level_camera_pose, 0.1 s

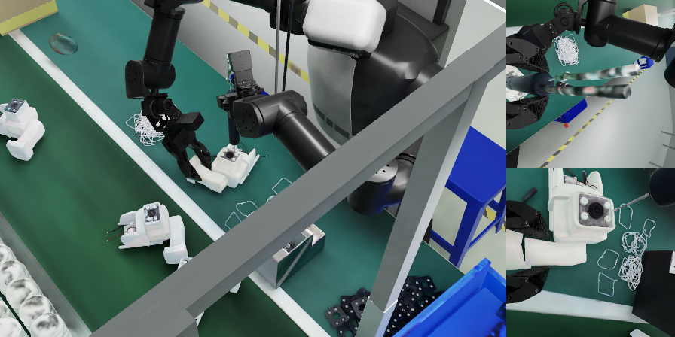R -146 1497 1109, 47 84 -28, -49 -1 -87, 43. L -53 1183 1124, -22 62 76, 96 0 28, 34. Camera 1545, 0 80 60, 100 0 0
R463874527547584472451499413043 L487796531478562576596500528034

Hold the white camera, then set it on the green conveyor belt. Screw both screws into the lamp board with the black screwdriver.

R463874527547584472451499413000 L487798531478562576596499528000
